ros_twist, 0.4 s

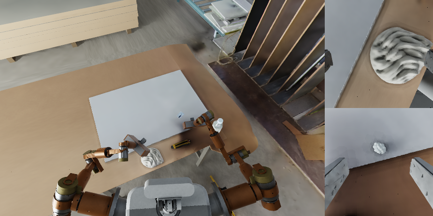R 533 -230 68, 34 3 -94, 10 -100 0, 54. L 353 126 160, 30 -30 -90, -71 -71 0, 84. Camera -103 29 1307, 55 -3 -83, -5 -100 0

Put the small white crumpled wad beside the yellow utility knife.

right_twist: {linear: {x: 0.017, y: -0.001, z: -0.023}, angular: {x: 0.00, y: 0.01, z: -0.01}}
right_gripper: {position: 0.040}
left_twist: {linear: {x: 0.000, y: 0.000, z: 0.000}, angular: {x: 0.00, y: 0.00, z: 0.00}}
left_gripper: {position: 0.084}
